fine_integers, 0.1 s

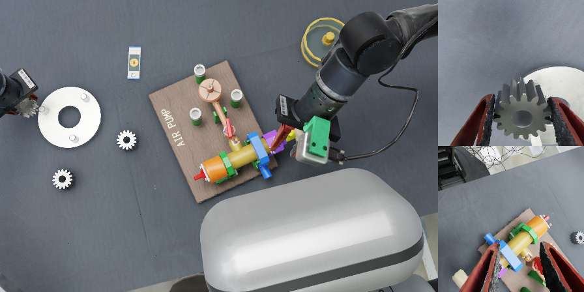R 274 -70 245, -37 52 -77, 48 82 32, 29. L 520 396 71, 2 -2 -100, 40 -92 2, 42. Camera 166 75 1037, 17 -5 -98, -26 -96 0
27393,-6979,24467,-5364,-25099,-6242,2937,51952,39625,7057,30529,6388,213,4200

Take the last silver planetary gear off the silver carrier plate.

27402,-6958,24467,-5368,-25101,-6248,2986,48608,48706,5546,29084,11784,16,0
